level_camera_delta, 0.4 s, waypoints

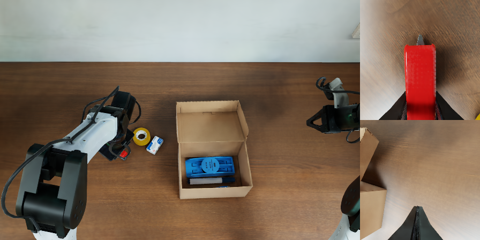R 376 724 398, -48 82 32, 88 43 21, 1. L -191 848 370, -21 97 12, 57 2 82, 23. Camera 868, 1 87 49, 100 -2 0

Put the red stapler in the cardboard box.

R500500500500500500501 L515437492500523498477
